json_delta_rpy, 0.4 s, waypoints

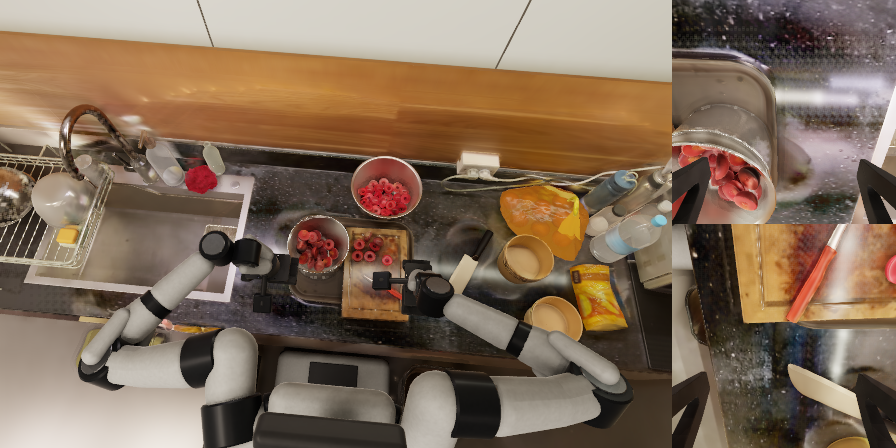R 302 -182 180, 1 1 -100, 100 0 1, 89. L 316 175 188, 4 -2 -100, -1 100 -2, 89. Camera 54 5 1173, 39 2 -92, 8 -100 1

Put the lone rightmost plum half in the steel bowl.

{"right": {"position": {"x": 29.1, "y": 12.5, "z": -10.0}, "grip": 0.82}}
